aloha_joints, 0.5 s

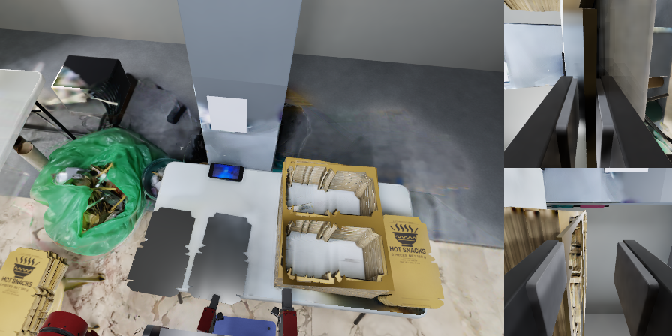R joints 50 -128 83 82 149 -41 -101, 243 -159 231, 100 7 -1, 1 0 100, 30. L joints -64 -107 142 -30 140 76 -50, 224 103 8, 96 -17 -23, -23 3 -97, 9. Camera 77 -28 1398, 49 3 -87, 10 -99 2
[-1.109, -1.875, 2.479, -0.519, 2.447, 1.325, -0.866, 0.11, 0.876, -2.229, 1.446, 1.434, 2.602, -0.723, -1.771, 0.38]

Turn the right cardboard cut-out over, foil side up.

[-1.111, -1.886, 2.471, -0.493, 2.446, 1.336, -0.868, 0.28, 0.876, -2.229, 1.446, 1.434, 2.602, -0.723, -1.771, 0.39]
